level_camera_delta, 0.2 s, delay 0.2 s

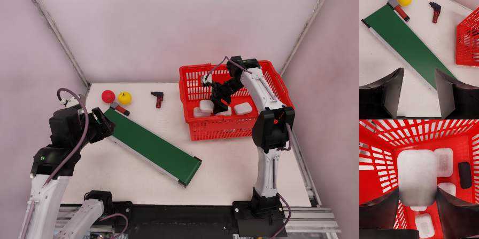R 142 700 551, -64 77 1, 8 5 100, 60. L -284 587 380, 3 49 87, 93 -34 16, 53. Camera 872, -2 83 56, 100 2 0

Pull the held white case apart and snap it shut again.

R490422488493544512458 L551472501481524478489
